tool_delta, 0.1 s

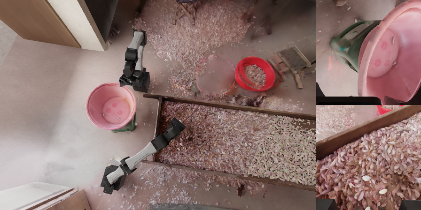R 124 1079 148, 51 65 57, 75 -1 -66, 31. L -262 1061 482, -25 82 -52, -38 -57 -73, 59. Camera 1476, 0 96 28, 100 0 0

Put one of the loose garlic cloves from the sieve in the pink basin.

R470496520500491502499 L495490478503496502501
